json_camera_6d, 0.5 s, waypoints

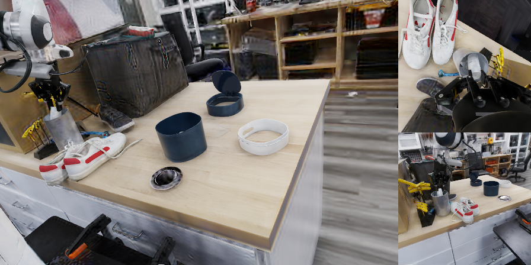R -500 -89 933, -5 85 52, -99 -11 8, 26. Camera 431, -21 -86 -47
{"arm": {"position": [-0.500, -0.089, 0.933], "rotation": [-0.125, 0.511, -0.850, -0.991, -0.111, 0.079], "gripper": 0.026}}

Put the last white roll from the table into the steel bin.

{"arm": {"position": [-0.507, -0.089, 0.943], "rotation": [-0.139, 0.514, -0.846, -0.985, -0.160, 0.064], "gripper": 0.000}}
